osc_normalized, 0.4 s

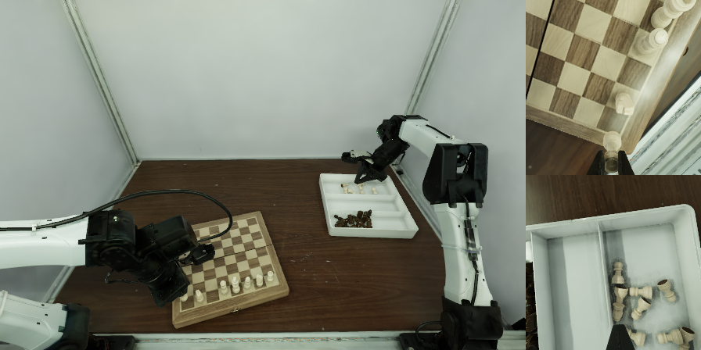R 483 -327 91, 5 48 -88, 99 -17 -3, 0. L 101 195 96, 14 -19 -97, -79 -61 0, 12. Camera -177 6 656, 78 0 -63, -1 -100 -1

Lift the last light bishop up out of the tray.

[0.044, -0.012, -0.048, -0.006, -0.020, 0.056, 1.00, 0.000, 0.000, 0.000, 0.000, 0.000, 0.000, 1.00]
